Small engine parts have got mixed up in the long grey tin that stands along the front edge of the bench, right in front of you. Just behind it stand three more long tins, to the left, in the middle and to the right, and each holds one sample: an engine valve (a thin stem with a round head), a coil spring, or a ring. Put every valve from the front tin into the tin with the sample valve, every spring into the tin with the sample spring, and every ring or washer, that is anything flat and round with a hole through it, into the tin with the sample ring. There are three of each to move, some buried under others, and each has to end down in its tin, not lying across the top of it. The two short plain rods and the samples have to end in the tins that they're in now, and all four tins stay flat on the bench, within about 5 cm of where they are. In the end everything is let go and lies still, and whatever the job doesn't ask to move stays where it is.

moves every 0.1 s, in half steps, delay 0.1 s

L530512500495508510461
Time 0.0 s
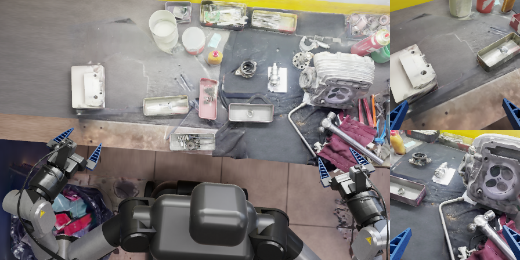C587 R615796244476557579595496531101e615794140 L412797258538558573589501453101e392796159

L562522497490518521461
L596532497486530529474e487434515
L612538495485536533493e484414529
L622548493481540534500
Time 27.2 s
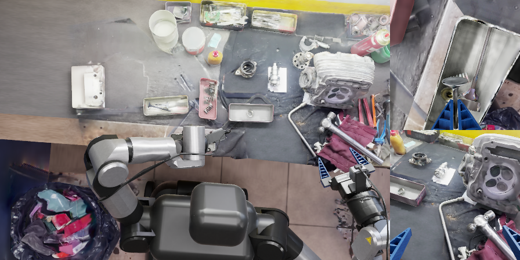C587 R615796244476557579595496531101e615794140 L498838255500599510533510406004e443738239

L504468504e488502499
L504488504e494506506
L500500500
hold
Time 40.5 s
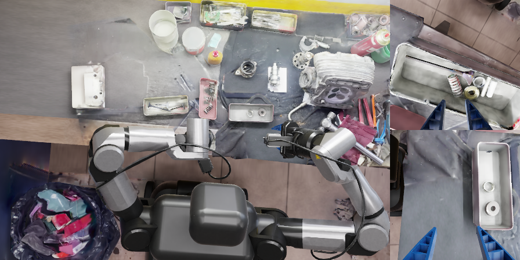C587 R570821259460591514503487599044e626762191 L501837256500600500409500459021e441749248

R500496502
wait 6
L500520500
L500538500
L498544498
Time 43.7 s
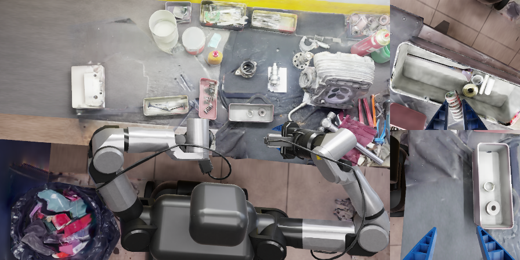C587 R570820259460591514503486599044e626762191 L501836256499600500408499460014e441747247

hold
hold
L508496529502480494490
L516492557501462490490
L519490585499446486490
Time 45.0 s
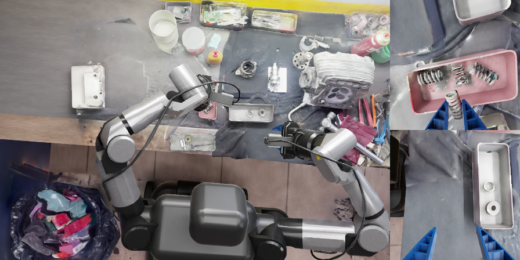C587 R570820259460591514503486599044e626762191 L512832297524597505480510403014e446756253

L501568508
L498558496
L500542496
L500520498500500500514
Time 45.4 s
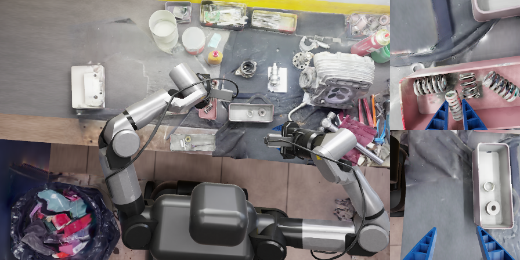C587 R570820259460591514503486599044e626762191 L512843300526597505484510402014e447761255

L500510496498500500510
L500502498500500500507
hold
hold
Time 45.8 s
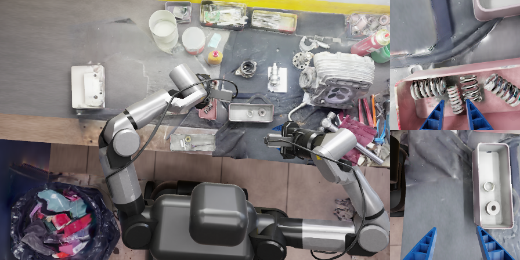C587 R570820259460591514503486599044e626762191 L512844300526596505485510402023e447761256

hold
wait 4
L496478498
L494452498
L491426491498500500493
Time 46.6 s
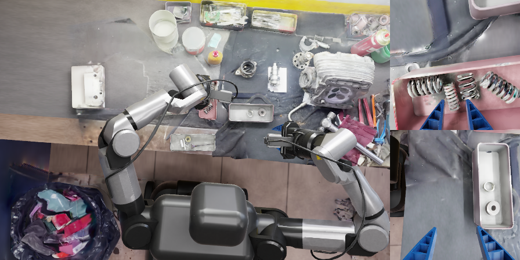C587 R570820259460591514503486599044e626762191 L511843299525597504484509402022e447760255

L490414481498498500493
L487448439487488511495
L484486399473480520500
L482508377468480527500
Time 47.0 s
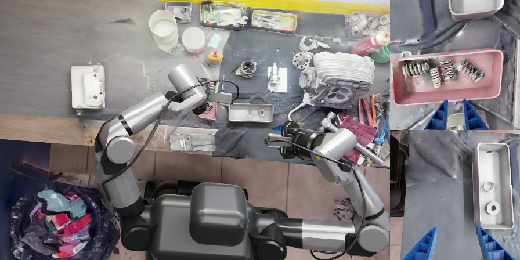C587 R570820259460591514503486599044e626762191 L508831289519598498491500400016e446754252

L480510375468478529500
L481514381476484524500
L482518391483490517500
L488516419491494509500
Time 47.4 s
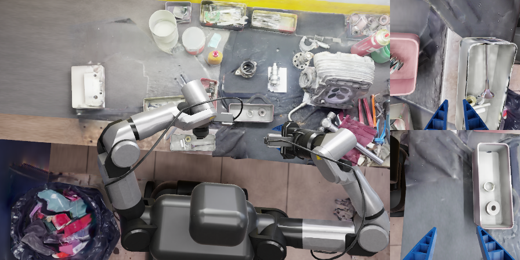C587 R570820259460591514503486599044e626762191 L504835263502598479507479403015e449750250

L492514442496496504500
L496506472
L500500494
L504496504
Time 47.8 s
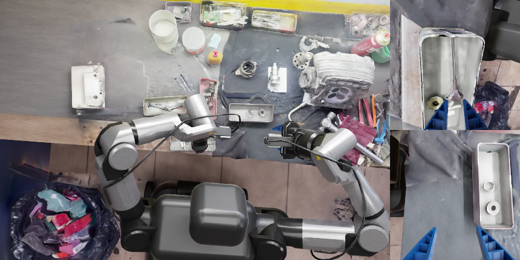C587 R570820259460591514503486599044e626762191 L502837253499597476511476404015e448748249

L504496504
L504496504
L504498504
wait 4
L502518496
L501538490
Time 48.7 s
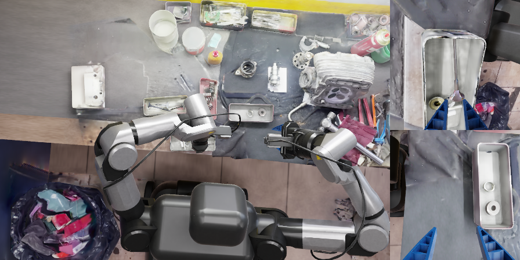C587 R570820259460591514503486599044e626762191 L503837253500597476511476403015e448749249

L495548486
L495544488
L497534490
L497526490
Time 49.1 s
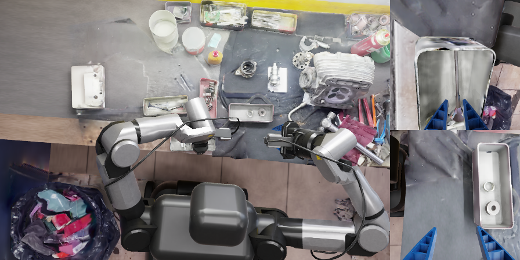C587 R570820259460591514503486599044e626762191 L503845252501597476511476403015e448751250

L496514494
L496508498e496510506
L496504500e494510504
hold
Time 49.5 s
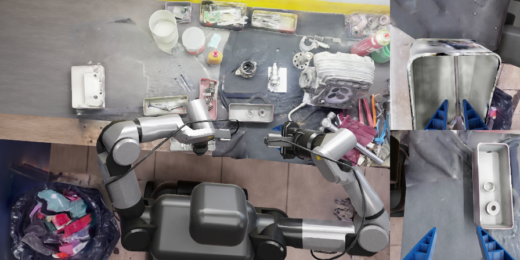C587 R570820259460591514503486599044e626762191 L503848251500597476510476403015e449752251

hold
hold
hold
L498500500500498500485
L500500500500498500485
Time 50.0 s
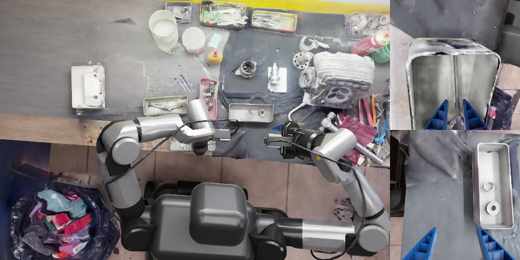C587 R570820259460591514503486599044e626762191 L503848251500597476511476403010e448753252

L500500498498500500495
hold
hold
L502488502
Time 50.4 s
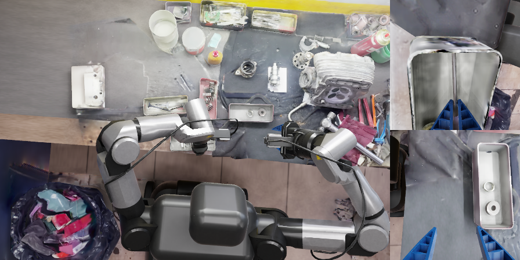C587 R570820259460591514503486599044e626762191 L503848251500597476511476404005e448753252

L500474506
L501464510
L501462512
L503456508
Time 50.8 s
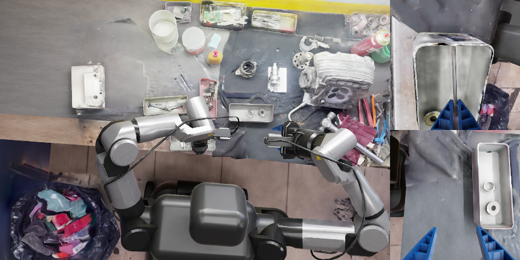C587 R570820259460591514503486599044e626762191 L503843252500597475511475404005e448751251

L502450504
L502468504
L500488504
hold
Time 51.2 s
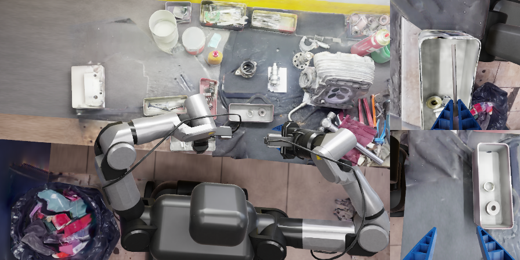C587 R570820259460591514503486599044e626762191 L503836253500597475511475404005e447749249

hold
L480496522510498503496
L459494543519498509496
L435492569527498512496
L418490585533498515496
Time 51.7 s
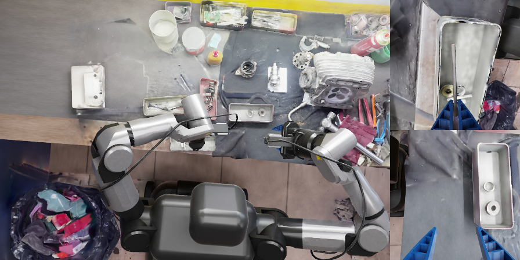C587 R570820259460591514503486599044e626762191 L496835261495599487512488402005e444746247

L407488591535496517496
L407486591537496517496
L409488591537496517496e478474472
L413488589535498515496e482478473
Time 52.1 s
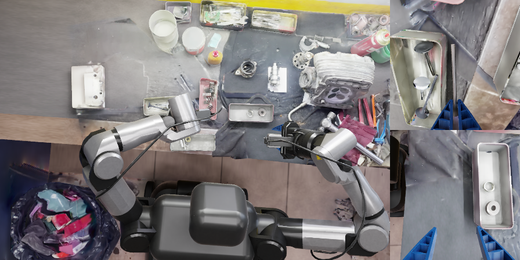C587 R570820259460591514503486599044e626762191 L479833278484598511515513402005e438743243

L429506572529498514496
L446526552521496508496
L472550522508500505496
L488564505
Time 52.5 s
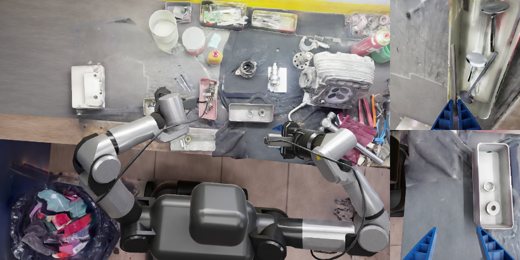C587 R570820259460591514503486599044e626762191 L466835292477593529514533407005e436741241

L498554496
L498538496
L500520498500500500514
L500508498500500500510e492510507
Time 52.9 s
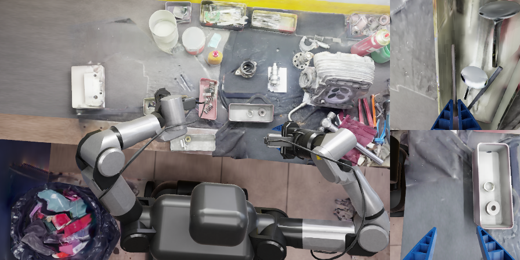C587 R570820259460591514503486599044e626762191 L466844292476593529514533407006e437744244

L500502500500500500507e492508505
hold
hold
hold
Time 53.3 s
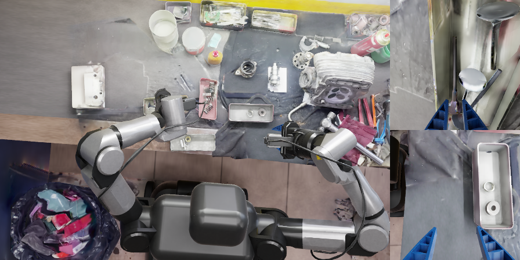C587 R570820259460591514503486599044e626762191 L466845292476593529514533407014e437745244

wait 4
R474506500506486496482 L502478496
R448512498509472491482 L504458494
R413518493513458487490 L505434490
R395522494515448483500 L501422486
